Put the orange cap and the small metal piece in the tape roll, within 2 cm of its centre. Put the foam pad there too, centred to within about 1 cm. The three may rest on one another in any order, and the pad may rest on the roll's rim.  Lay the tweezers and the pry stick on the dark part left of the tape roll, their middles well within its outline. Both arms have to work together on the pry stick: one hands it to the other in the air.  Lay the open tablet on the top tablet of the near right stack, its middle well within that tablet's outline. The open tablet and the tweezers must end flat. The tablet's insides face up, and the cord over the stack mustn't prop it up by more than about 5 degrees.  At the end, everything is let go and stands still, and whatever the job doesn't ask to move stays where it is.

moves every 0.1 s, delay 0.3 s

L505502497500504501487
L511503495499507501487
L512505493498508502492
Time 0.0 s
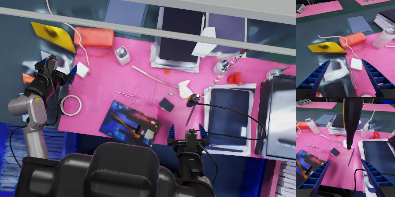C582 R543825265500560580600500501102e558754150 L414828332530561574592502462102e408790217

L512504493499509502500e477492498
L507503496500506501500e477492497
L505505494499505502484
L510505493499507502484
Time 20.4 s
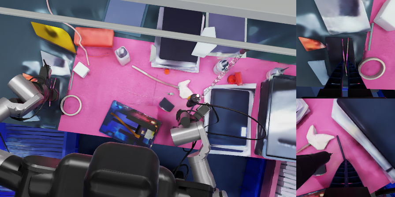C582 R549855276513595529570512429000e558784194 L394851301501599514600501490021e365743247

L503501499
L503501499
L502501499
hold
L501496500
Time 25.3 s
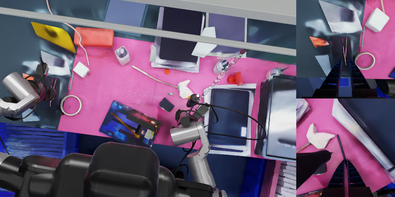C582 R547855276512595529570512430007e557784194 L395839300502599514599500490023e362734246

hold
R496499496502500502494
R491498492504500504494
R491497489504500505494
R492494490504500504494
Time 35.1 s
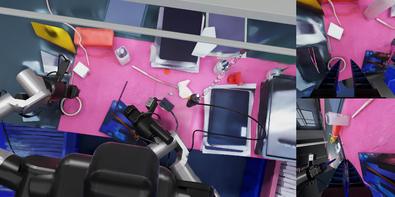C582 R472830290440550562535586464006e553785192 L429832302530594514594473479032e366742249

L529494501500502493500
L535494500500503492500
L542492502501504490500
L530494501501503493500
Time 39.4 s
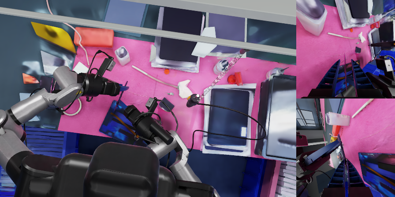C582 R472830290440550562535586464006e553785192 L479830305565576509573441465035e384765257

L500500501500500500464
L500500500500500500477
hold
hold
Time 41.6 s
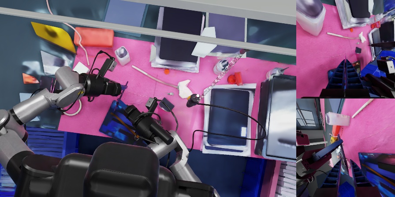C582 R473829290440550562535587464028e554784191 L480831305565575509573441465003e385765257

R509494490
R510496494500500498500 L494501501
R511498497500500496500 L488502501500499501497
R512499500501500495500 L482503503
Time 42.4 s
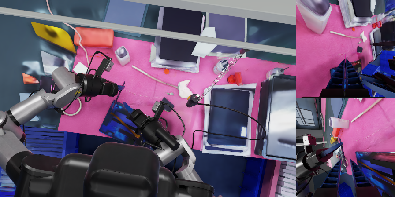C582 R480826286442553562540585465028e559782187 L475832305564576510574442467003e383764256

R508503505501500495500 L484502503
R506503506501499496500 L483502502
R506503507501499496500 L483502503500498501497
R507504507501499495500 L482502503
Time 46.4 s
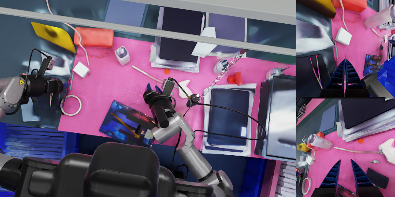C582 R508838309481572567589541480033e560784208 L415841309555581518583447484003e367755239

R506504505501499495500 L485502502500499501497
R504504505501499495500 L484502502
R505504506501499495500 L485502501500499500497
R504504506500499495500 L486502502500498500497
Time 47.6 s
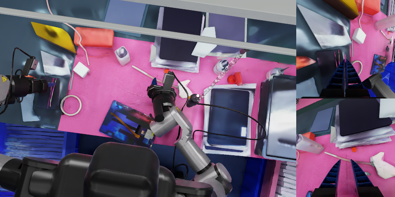C582 R516842317494572569596522484033e558784215 L398844310552583520585449489003e367755239

R506505506501499494500 L488502502500498500497
R505505506501499494500 L488502503
R506505507501499494500 L493505502
R508506508501499493500 L498508502
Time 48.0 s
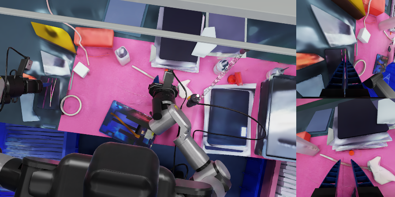C582 R519844320499571570598515486033e557784217 L392846310551584521586450491003e368756241

R509506509501498492500 L501509501
R508506509501498492500 L501510500
R506505508501499494500 L501508500
R501503503 L502504500500500500514
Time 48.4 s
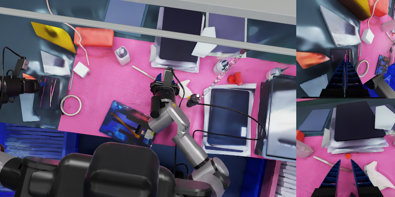C582 R523846323505570571599505488033e556784219 L389848311551583521586450491003e369757242

L502501500500500500513
L502500500500500500510
hold
hold
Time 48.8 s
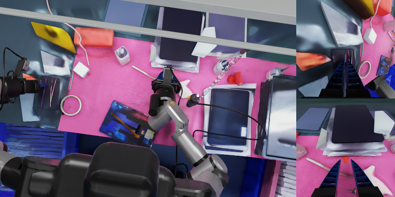C582 R525847325508569572599500488033e555784221 L389850311551583521586450492014e370758243

hold
hold
hold
L500495500
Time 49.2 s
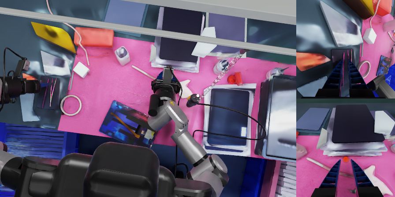C582 R524847325508569572599500489033e555784221 L389850311551583521586450492015e370758242

L500491500
L497488501
L497488501
L497490501
Re504498504 L497491501
Re504497504 L497491501
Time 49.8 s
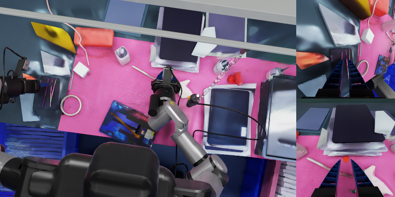C582 R524847325508569572599500489033e555784221 L390847311551583521586449492015e369756241

R501499501 L498492501
L498493500
L498493500
L497493500
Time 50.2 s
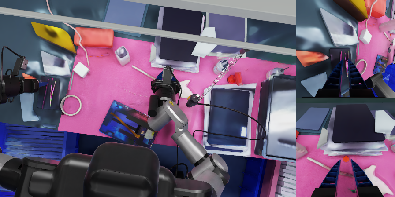C582 R524847325508569572599500489033e556783222 L389844311551583521586450492015e367755240

L498493501
L498493501e499500497
L498493501e499500497
L500495500
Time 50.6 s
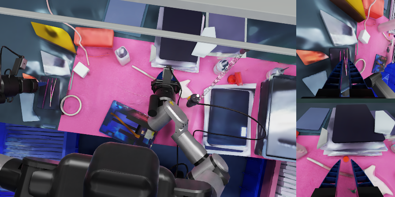C582 R524847325508569572599500488033e556783222 L389842311551583521586450492015e366753240

L502496498
L500495499
L498493500
L498493501
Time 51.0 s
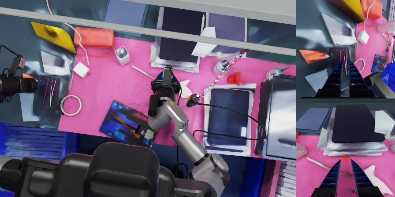C582 R524847325508569572599500488033e556783222 L389840311551583521586450492015e366753239

L499496500
L499498500
L498498500
L498498501
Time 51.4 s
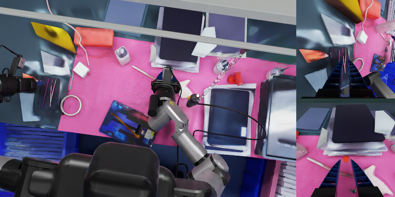C582 R524847325508569572599500488033e556783222 L389838311551583521586450492015e365752238

L498498501
hold
hold
hold
hold
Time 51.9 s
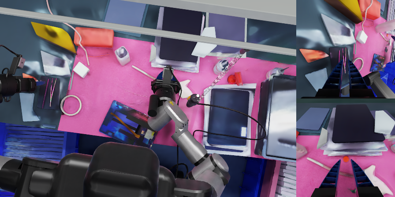C582 R524847325508569572599500488033e556783222 L389838311551584521586450492015e365752238

R501503502 L506500498500501501510
R501506503 L511501495499502501510
R500508503 L514503493499503502506
R499507503 L513503493499503502500
R499507503 L513502493499503502500
R500505502 L507502495
R499504502 L508502495500502501514
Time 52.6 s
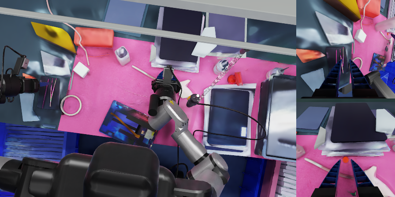C582 R524850326508569572599500488033e556783223 L394838309550585519587451490024e364751237

R499504502 L511503494500502501514
R499505502 L514503492499503502509
R500506502e501498507 L513503492499503502500
R499506503499500500500e501497507 L513502493499503502500
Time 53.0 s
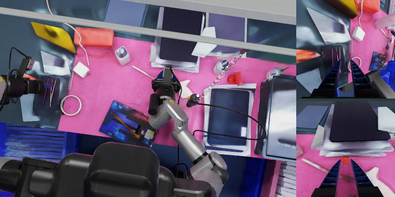C582 R525852327508569572599500488033e555783224 L398838307549585517587452488036e364750237

R500505503 L514502493
R500505503 L514502494499502502500
R500504502 L509502495
R500502501 L510501496500503501513
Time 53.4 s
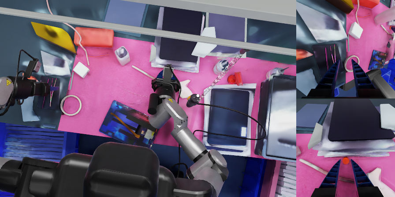C582 R525854328508570571599500488033e555783226 L403839305547587514588454486038e364750237

L512502495500503501514
R499501501 L514502494500503501508
R499501501 L514502494499502502500
R500501501 L514501494499503502500
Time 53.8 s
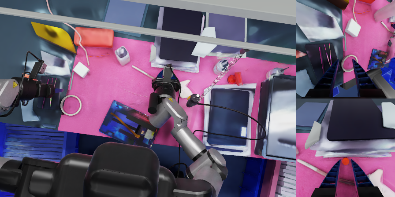C582 R525855328508570571599500488033e554782226 L407840302546588512588456484050e364749237

R500501501 L515501494500503502500
R500502501e503497505 L514502494500503502500
Re504497505 L510501496
R501501501500499499467 L510501496499502500508
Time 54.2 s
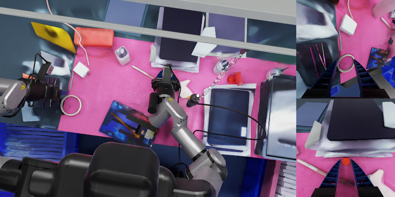C582 R525855328508570571599500488033e554782227 L413840300544589510589458483050e364749238

R501501500500500500467 L513502494499502501508e503507500
R501501499500500500478 L517502493499503501505
R501501499500500500478 L520502493
R501501499500500500478 L518502493499503501500
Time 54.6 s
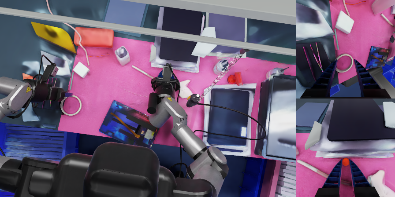C582 R524855329508569572599500488023e555782228 L416841298542591508590460481057e364750239

L518502492499503501500
L519501493499503500500
L514502495
L514502495500502500500
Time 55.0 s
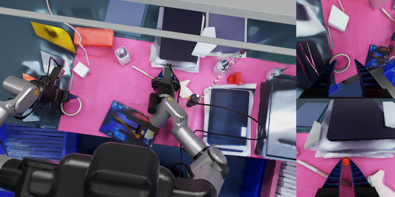C582 R524855328508569572599500488023e555782228 L421841296540591505590462478058e365752239

L516502494500502501500
L519502492499503501500
L519502493499503501500
L519502493499503500500
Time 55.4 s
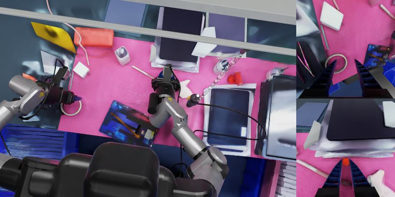C582 R525856328508569572599500488023e555782228 L426842294539592504590463477058e367753241

Re503498504 L519502492499503500500
Re503497504 L518502492499503501500
L514501494
L515501495499502500500
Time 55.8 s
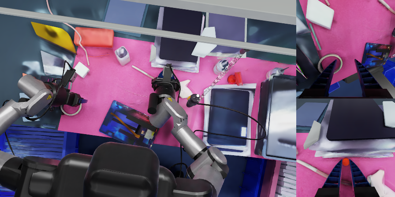C582 R525856328508569572599501488023e555782228 L431843292537593501590465475058e368755243

L516502494499502500500
L519501493499503500500
L518501492499503501500
L519501493499503500500
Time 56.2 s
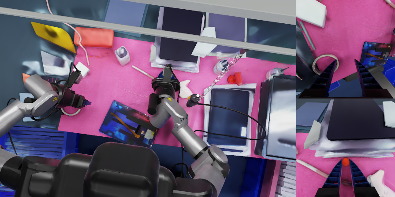C582 R525856328508569572599500489023e556781228 L436843290535594499590466473058e370757244

L519501493499503500500
L518502493499503501500
L515501494
L515501494500503500500
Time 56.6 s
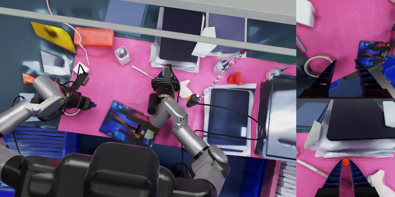C582 R524856328508569572599501488023e556781228 L441844288533594497590468471058e373760247

L516501493
L520501492499503500500
L518501493499503501500
L517501494499503500500
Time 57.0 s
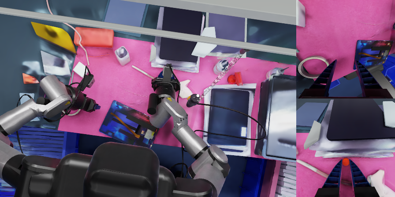C582 R524856328508569572599500488023e556781228 L445844286531595495590469468058e376762249

L516501494499503500500e507500511
L515501494e507498512
L513500495500502500500
L509501496500502501500
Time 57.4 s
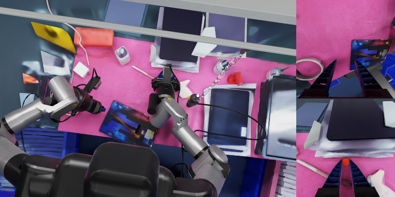C582 R525856328508569572599500488023e556781228 L451845283529595493589470466058e379764251

L510501496
L511500496499502500500e505498509
L510500496e505496510
L509500497
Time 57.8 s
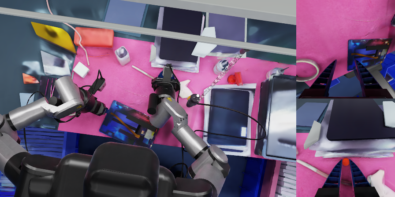C582 R525856328508569572599500488023e556781228 L454845282528596492589471465058e381763254

L505501497500501501500
L506501497
L510500497
L509500496499502499500e504496509
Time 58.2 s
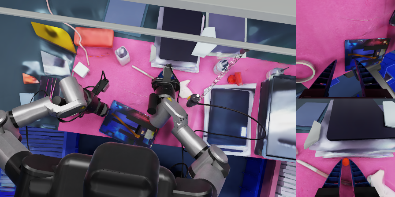C582 R525856328508569572599500488023e556781228 L455845281526596491589472464058e382763257

L509500496e504495510
L505501498
L505501498500501501500
L506501498
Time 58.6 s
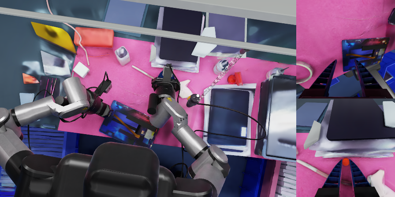C582 R525856328508569572599500488023e556781228 L459845280527596490588471463058e384763259

L509500497
L508501496499502500500e505498507
Re502498504 L507500497e505496508
Re502498504 L506500498
